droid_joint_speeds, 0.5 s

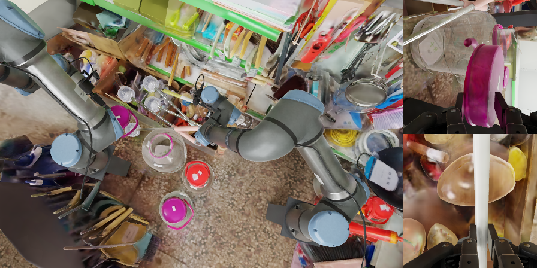R joints -26 -145 -95 -30 81 -19, 444 28 248, 16 -6 -99, 98 -14 17, 14. L joints -36 -123 -127 -82 80 84, 250 523 377, -38 -80 -47, -20 -43 88, 37. Camera -11 -34 1509, 23 7 -97, 28 -96 0

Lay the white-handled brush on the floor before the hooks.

[-0.02, 0.45, -0.20, -0.12, 0.04, -0.02, 1.00, 0.29, -0.49, 0.11, 0.51, 0.27, 0.15, 1.00]
